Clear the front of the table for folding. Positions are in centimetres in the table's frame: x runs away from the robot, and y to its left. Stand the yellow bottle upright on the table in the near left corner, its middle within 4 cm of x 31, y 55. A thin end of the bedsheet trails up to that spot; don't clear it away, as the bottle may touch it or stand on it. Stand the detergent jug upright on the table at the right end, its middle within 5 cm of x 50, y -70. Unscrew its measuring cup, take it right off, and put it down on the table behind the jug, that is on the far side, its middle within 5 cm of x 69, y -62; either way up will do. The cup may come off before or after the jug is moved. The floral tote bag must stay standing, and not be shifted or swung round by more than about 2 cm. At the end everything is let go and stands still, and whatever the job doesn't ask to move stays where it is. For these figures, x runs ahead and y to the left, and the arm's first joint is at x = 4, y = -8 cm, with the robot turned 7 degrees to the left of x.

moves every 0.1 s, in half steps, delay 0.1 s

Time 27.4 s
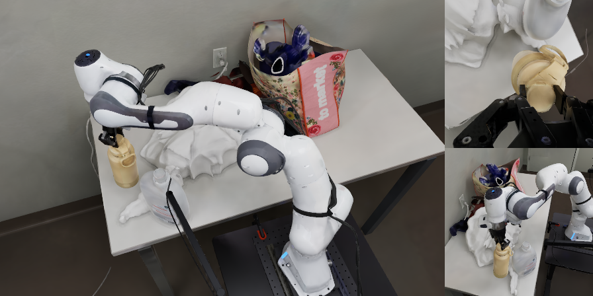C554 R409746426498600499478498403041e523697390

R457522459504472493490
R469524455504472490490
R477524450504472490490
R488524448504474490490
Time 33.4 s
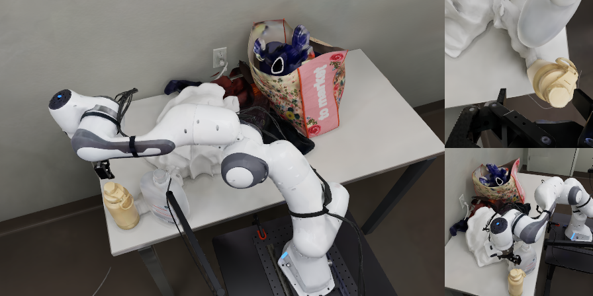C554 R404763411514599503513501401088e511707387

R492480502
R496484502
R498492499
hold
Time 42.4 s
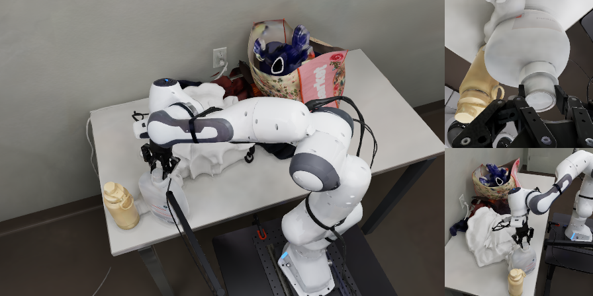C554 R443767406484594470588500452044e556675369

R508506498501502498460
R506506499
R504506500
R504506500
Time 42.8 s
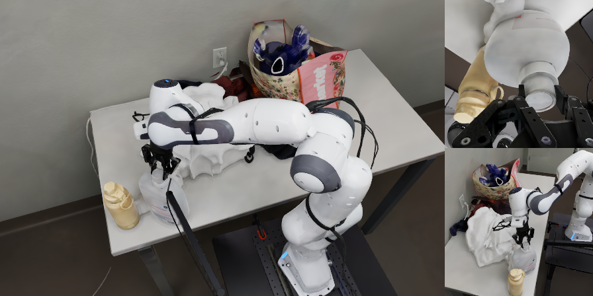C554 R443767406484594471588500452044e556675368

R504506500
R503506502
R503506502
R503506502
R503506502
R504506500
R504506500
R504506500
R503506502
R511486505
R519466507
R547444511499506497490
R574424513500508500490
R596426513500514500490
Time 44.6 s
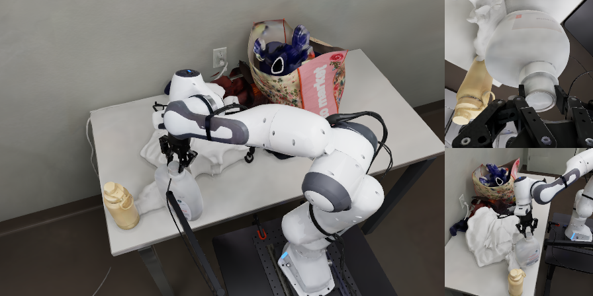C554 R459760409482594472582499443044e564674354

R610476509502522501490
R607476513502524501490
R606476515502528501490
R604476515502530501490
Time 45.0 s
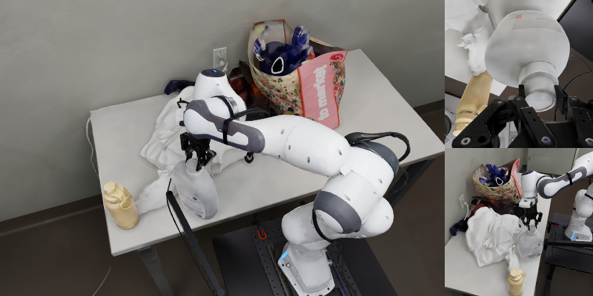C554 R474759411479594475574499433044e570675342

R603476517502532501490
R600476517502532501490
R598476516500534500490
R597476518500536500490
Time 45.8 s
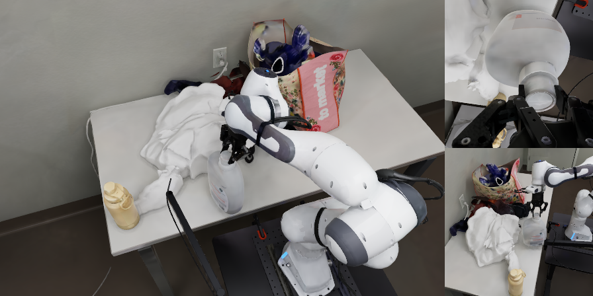C554 R502759419470594483549500413044e577682324

R606478523501538494490
R607478524501538494490
R607478524501538494490
R606478523500538493490
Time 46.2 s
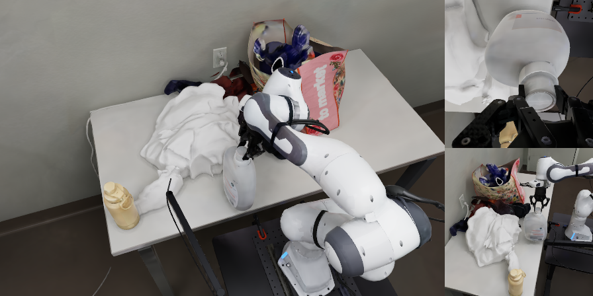C554 R516759423466593489533501406044e577685318

R607478522500538493490
R608478523500538493490
R607478524500538493490
R607478524500538493490
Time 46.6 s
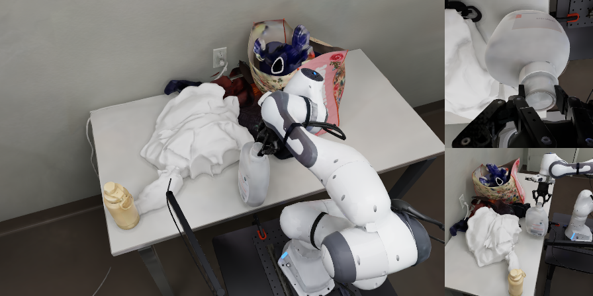C554 R530759428465593495515501401044e576688313

R607476524498538492490
R607476524498538492490
R609476526498538492490
R611478527500538493490
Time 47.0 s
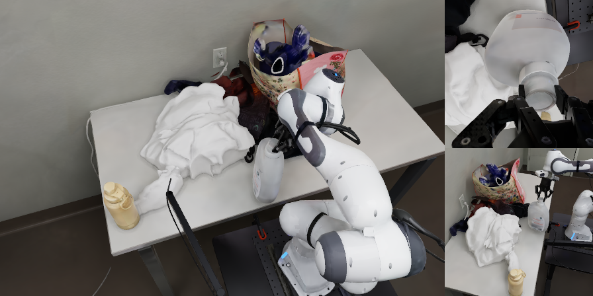C554 R545759432465593501496500400044e572690311

R610478528500536493490
R609478530500536493490
R609478533500536493490
R610480536498536492490
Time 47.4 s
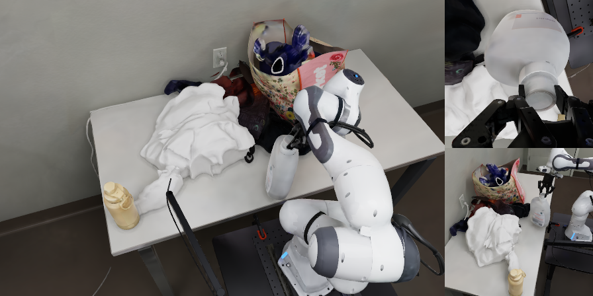C554 R557759435465593506482500402044e569690311

R612480537497536493490
R615480539497536493490
R615476539495534492490
R617474542495534492490
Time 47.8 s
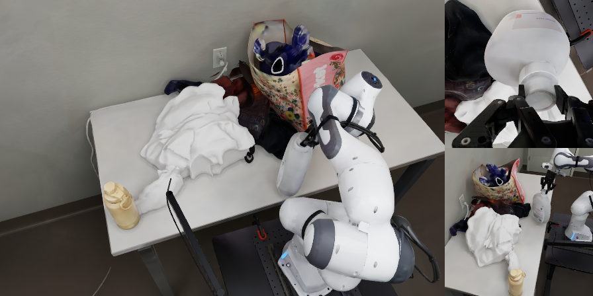C554 R571760439466593513466500406044e567688313

R619472544495536492490
R619472544495536492490
R621472545495536492490
R621474545493534493490
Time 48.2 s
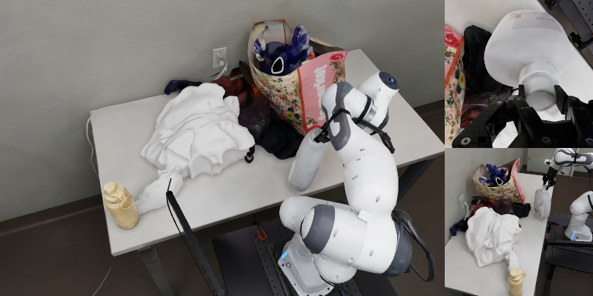C554 R584760443468593518451501413044e566685318

R620474546493534493490
R620474549493534493490
R622476550493534493490
R622476550493534493490
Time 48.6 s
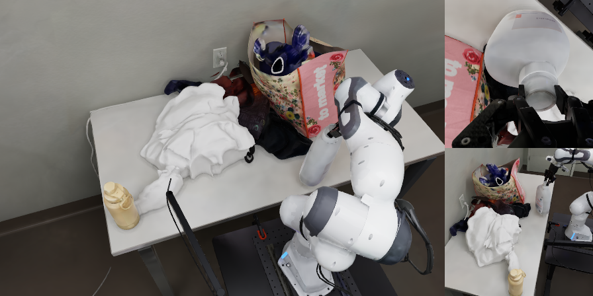C554 R599759449472593523437500423044e567681326

R622476550493534493490
R621476552493532493490
R621478552493532493490
R620478554493530493490
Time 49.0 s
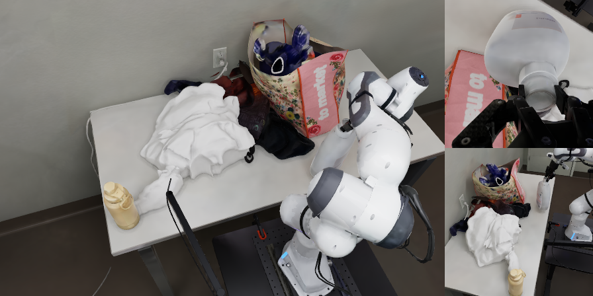C554 R611759455475593527427500432044e569678334

R620478556493530493490
R619478558493530493490
R618478560492530495490
R617478561493530496490
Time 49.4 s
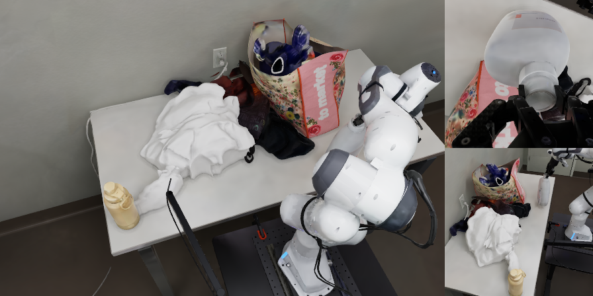C554 R625759461479593529418500443044e573675343

R615480562493530496490
R614480566495530497490
R613480568497530498490
R610480569497530498490
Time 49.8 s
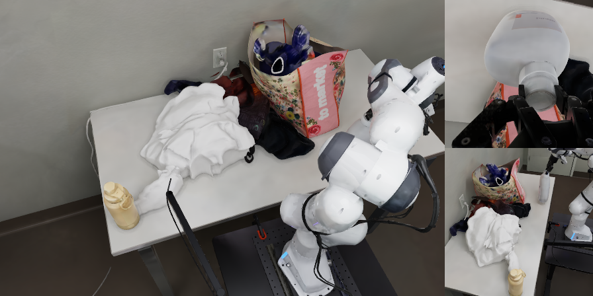C554 R640759468485594531410500456044e578674355

R610480569497530498490
R611480572496532500490
R609480570496530500490
R611480572496530500490
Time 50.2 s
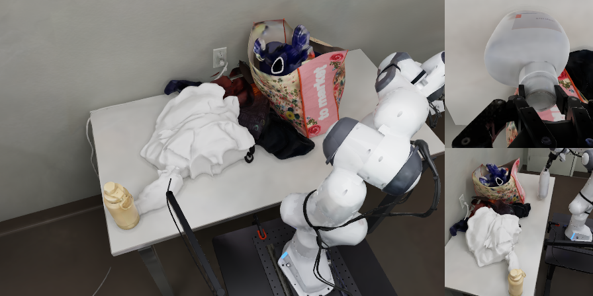C554 R653759476489594532405500469044e582674365

R611482572497530498490
R611482572497530498490
R611484572498530499490
R611486572498530499490
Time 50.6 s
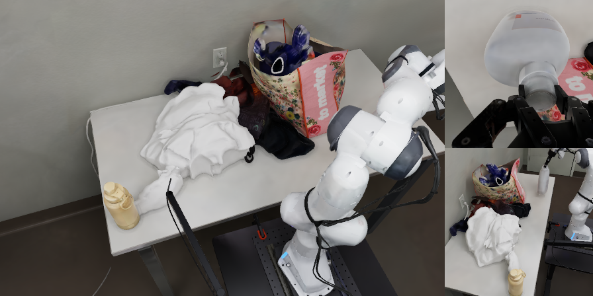C554 R664758482493594533402500481044e587676375

R609488570498528499490
R609490570497524498490
R609494570496520500490
R606496571496516500490
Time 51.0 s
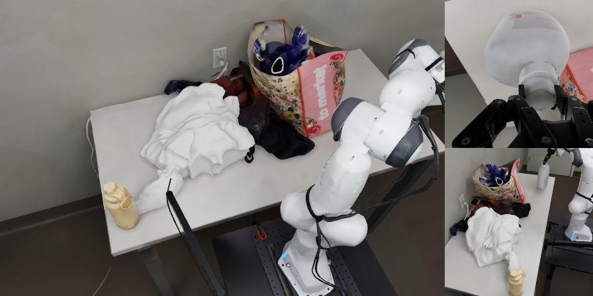C554 R679758491499594534400500495044e593680387

R601504568494512501490
R593510563494508501490
R583514556494506501490
R569512548496506502490
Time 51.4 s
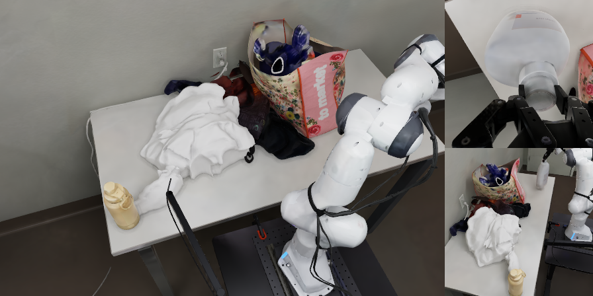C554 R689760497500594534400501499044e598686396

R551506539
R538508530
R526510523
R519510519
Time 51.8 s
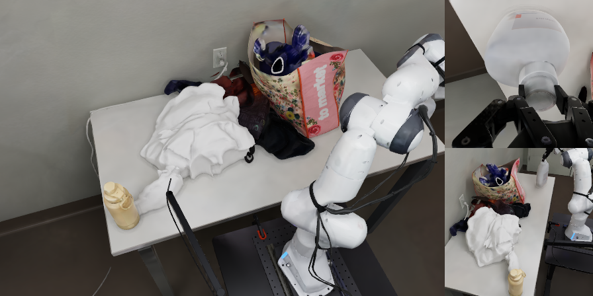C554 R696764501501594534400501501044e603691402

R515512517
R515506514
R513506513
R511506512
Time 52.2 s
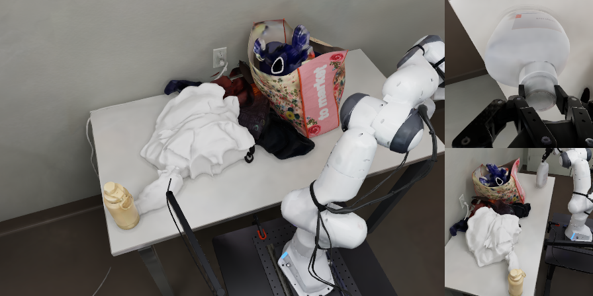C554 R697766502501594533400501502044e604693403

R510512511
R510514511
R510514511
R510514511
R510514511
R510514511
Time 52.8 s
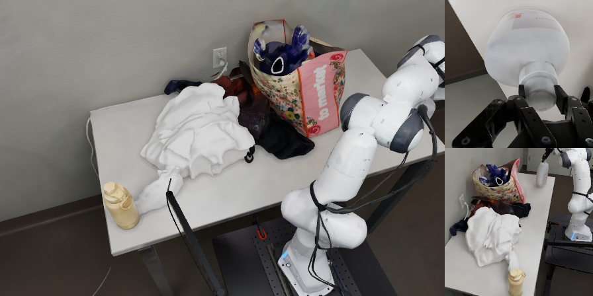C554 R697766502501594534400500502044e604693404

R509514508
R507514504
R505514503
R503514502
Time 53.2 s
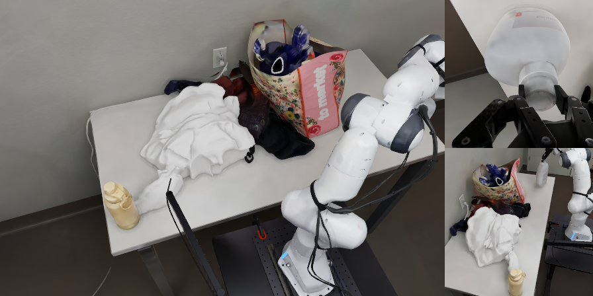C554 R698766503501594534400501501044e605694404

R504514500
R504514500
R503514499
R503514499
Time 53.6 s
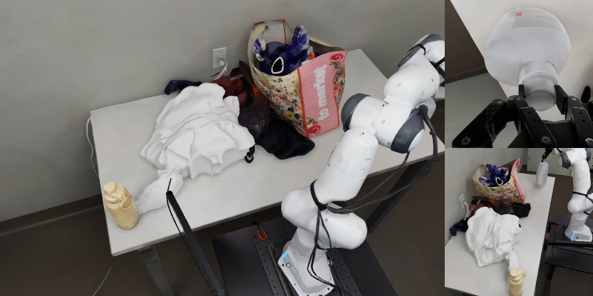C554 R698766504501594534400500501044e606694404

R502514497
R502510497496500502530
R500506496496500502530
R499504497493500500530
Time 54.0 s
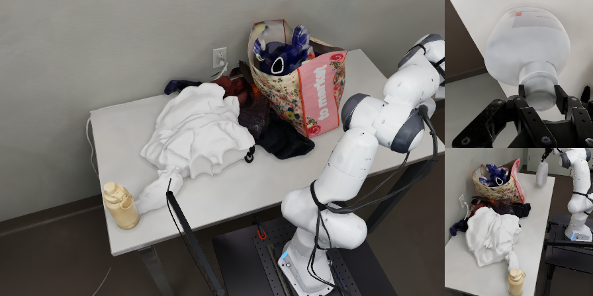C554 R698766504500594534400500501047e606695405

R499498497490500501522
R497492498478500501512
R497488493467500500500
R503490492456502499500
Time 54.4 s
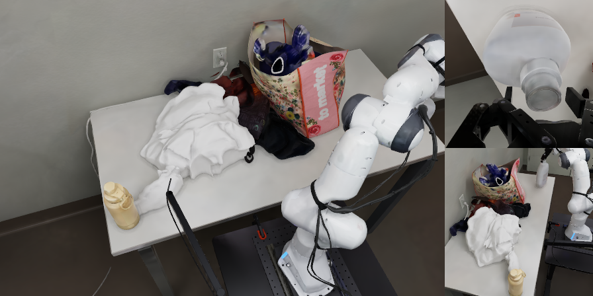C554 R697768504498596528400498500073e607698407

R510492492451502495500
R516494493454502495500
R521496497458502492500
R524496496470504491500
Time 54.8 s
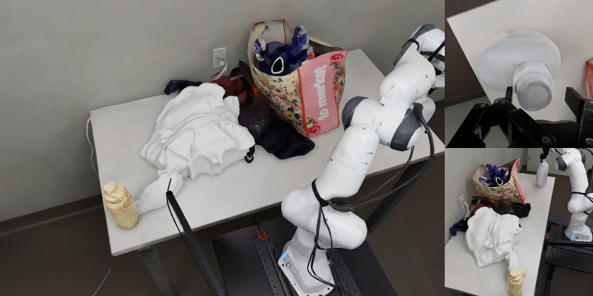C554 R695767503496599511400496500073e611705412

R525494494480504490500
R521492492486504492500
R516486489490504494500
R512482489491504492500
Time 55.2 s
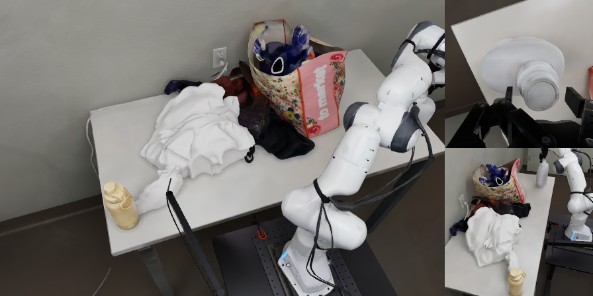C554 R697769504497600503400497500073e615714417

R510482487493502493500
R504486490494502494500
R501492494
R498498496
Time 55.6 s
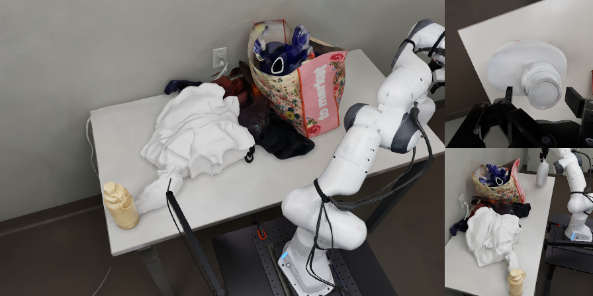C554 R698767503499600501400499501073e616716417

R497502498
R496504500
R498504499
hold
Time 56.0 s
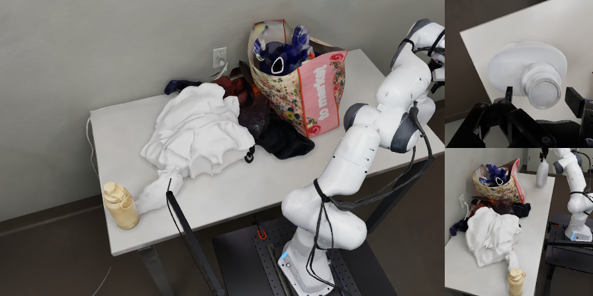C554 R698766503500600500400500501073e616716418

hold
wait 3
R495504497
R493508496
R493506496
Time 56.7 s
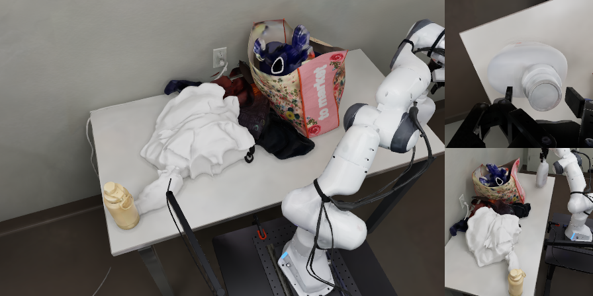C554 R698767502500600499400500501073e616716418

R493504496
R492500495
R493496496503498499460
R493494496503498499460
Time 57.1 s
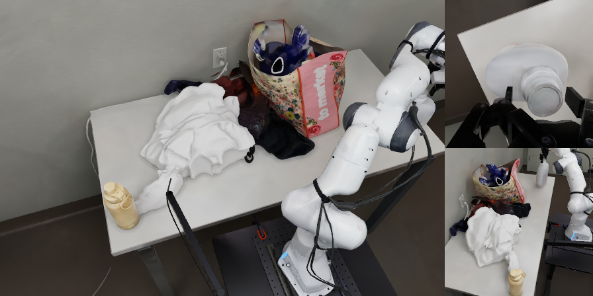C554 R698769502500600499400500502071e615714418

R495494497503498499460
R497492498503498499460
R499498497501498498460
R497502498500498500460
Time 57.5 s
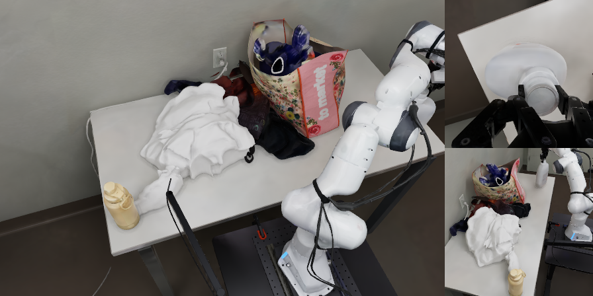C554 R698768502500600500400500502044e614713417

R498502499500498500460
R500502500500498500460
hold
hold
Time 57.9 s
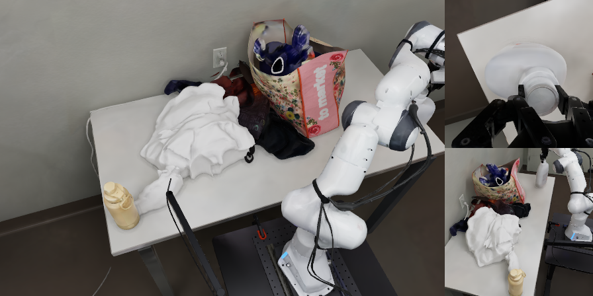C554 R697768502500600500400500502044e613712417

hold
hold
hold
hold
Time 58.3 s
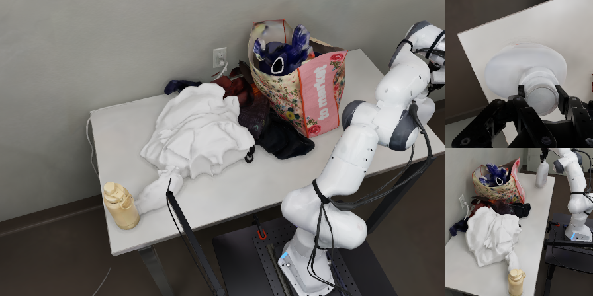C554 R697768502500600500400500501044e613712417

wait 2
R500506500
R500510500
R500514500
R500518500
R500522500
R500526500
R500526500500486500490
R500526500499472502490
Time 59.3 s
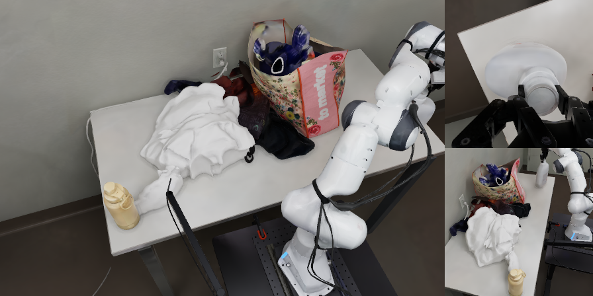C554 R697768502500600500400500500044e613711417

R500526500499438502490
R501526498499410502490
R503526499499380502490
R504526498501362503490
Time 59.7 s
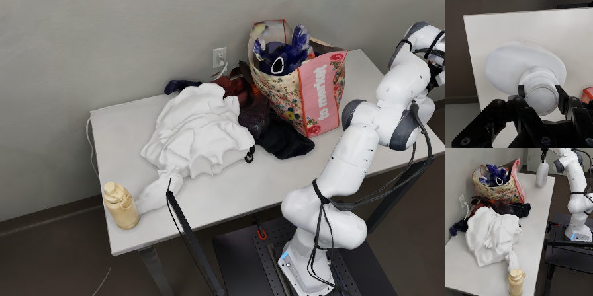C554 R697769502501600500405501468044e613711416

R504526498501352503490
R504526498500346504490
R504526498498356503490
R504526498498368503490
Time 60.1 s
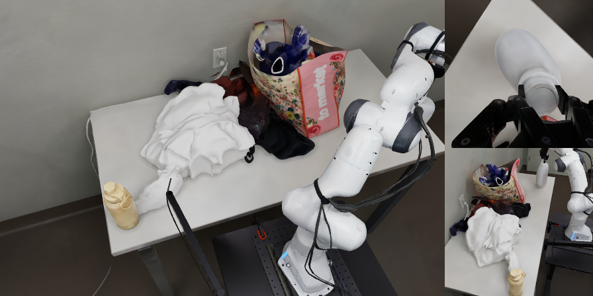C554 R697769502501600500461500408044e614710415

R504520498498412503490
R504514498500452504490
R505502496500480504490
R505490496500492504490
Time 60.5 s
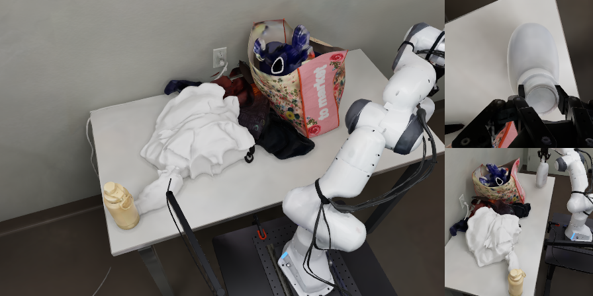C554 R697769502501600500496500400044e615710414

R505478496
R506464499
R502456504
R500452504
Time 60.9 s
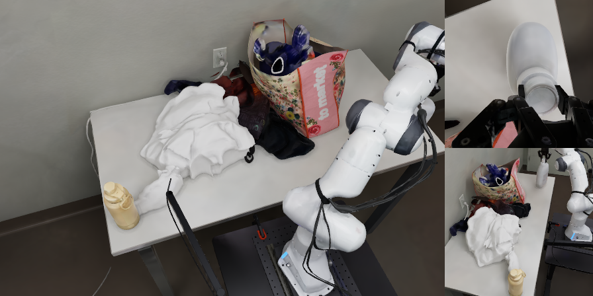C554 R696766501500600499499499400044e616710414

R499464506
R501476506
R504484505
R505488503
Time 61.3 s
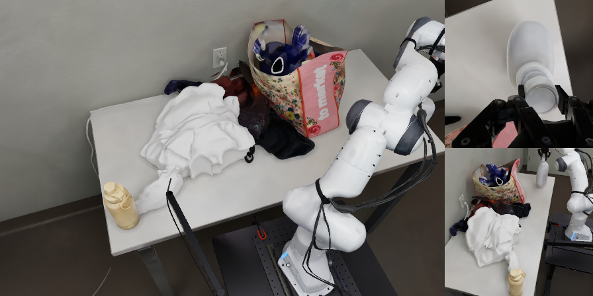C554 R695763501500600499500499400044e616711414

R507490504
R508488505
R509484508
R505480510
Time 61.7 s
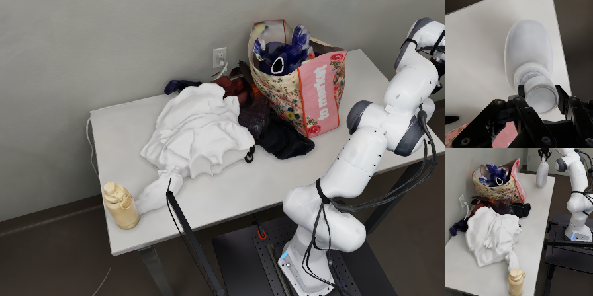C554 R696764500499600498499498400044e617712414

R501480510
R497486508
R497494505
hold
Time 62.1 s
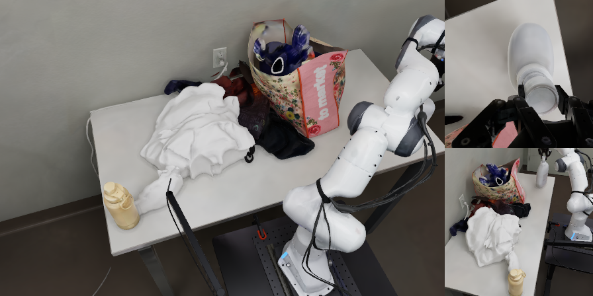C554 R696761501500600500499500400044e618714415

R498504499
R498504499
hold
hold
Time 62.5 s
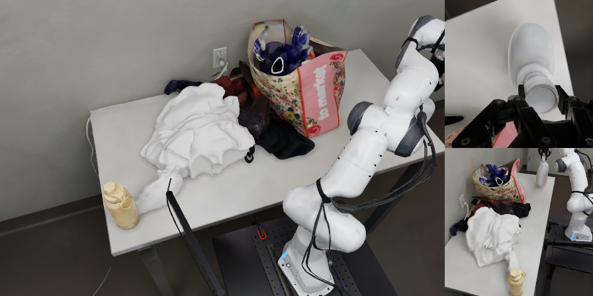C554 R696761501500600499499499400044e618714415

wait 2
R487502513503498499490
R478502528504494498490
R460506553508490495490
R448506569509488494490
R440508578509486494490
